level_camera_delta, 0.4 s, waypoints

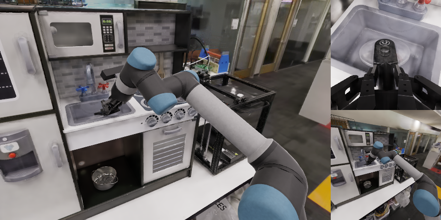R -192 368 661, -47 79 38, 64 0 77, 28. Camera 920, 2 48 88, 100 -4 0

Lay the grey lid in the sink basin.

R500501501500500500540
